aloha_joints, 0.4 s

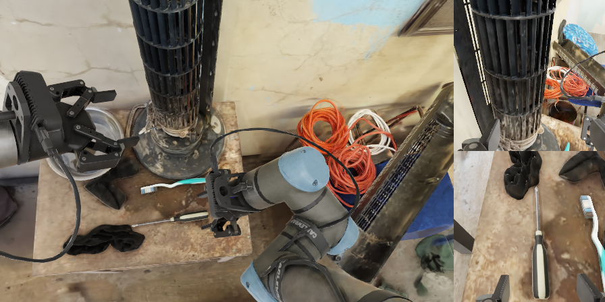R joints -53 -126 -125 1 117 -50, 450 23 62, -2 57 -82, 100 3 0, 67. L joints -69 -100 -120 -48 31 87, 578 141 316, 33 -80 -50, -93 -38 0, 88. Camera 318 45 869, 31 -11 -94, -12 -99 7
[-1.199, -1.740, -2.087, -0.839, 0.545, 1.518, 1.00, -0.927, -2.203, -2.174, 0.010, 2.050, -0.877, 0.77]

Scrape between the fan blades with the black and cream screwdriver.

[-1.199, -1.740, -2.087, -0.839, 0.545, 1.518, 1.00, -0.901, -2.268, -2.158, 0.076, 2.038, -0.852, 0.40]
